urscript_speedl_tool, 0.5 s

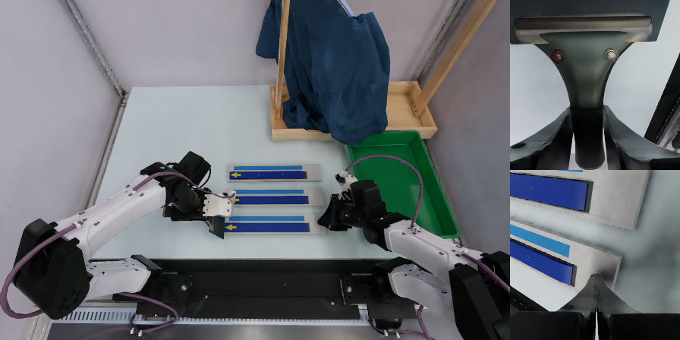R 183 830 319, -50 72 49, 86 48 17, 0. L -205 769 318, 12 99 10, -1 10 -99, 28. Camera 858, -2 86 51, 100 2 0

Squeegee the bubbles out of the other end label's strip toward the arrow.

speedl(in_tool([0.000, 0.000, 0.000, 0.00, 0.00, 0.00]), a=5) # right
rq_move(255) # right
speedl(in_tool([-0.001, 0.001, -0.001, 0.00, 0.00, 0.00]), a=5) # left
rq_move(255) # left
